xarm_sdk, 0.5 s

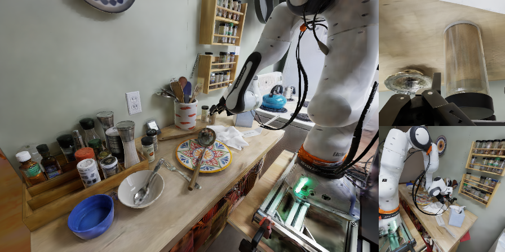R 543 -125 87, 60 -15 -78, 24 97 0, 64. Camera 17 634 456, 63 -63 -46, -70 -72 3
arm.set_servo_cartesian([542.5, -124.9, 87.0, 179.7, 38.5, 165.8])
arm.set_gripper_position(616)

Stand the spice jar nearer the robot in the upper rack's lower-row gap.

arm.set_servo_cartesian([558.1, -130.7, 69.6, 180.2, 38.3, 166.1])
arm.set_gripper_position(618)
